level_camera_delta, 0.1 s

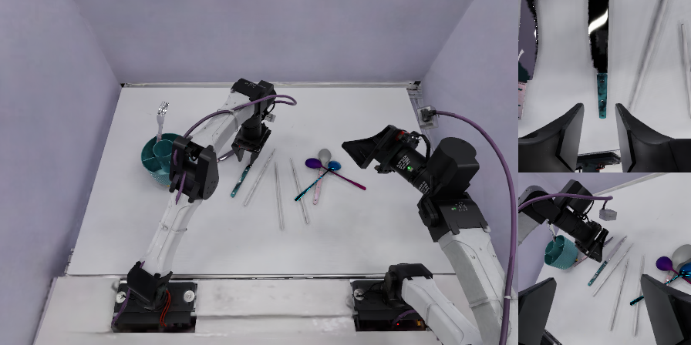R 232 569 397, -53 16 83, 73 60 34, 90. L -35 800 505, -1 100 -1, 92 0 -39, 36. Camera 857, 0 87 50, 100 0 0

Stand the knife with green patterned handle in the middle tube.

R500500500500500500500 L500509500500500500499
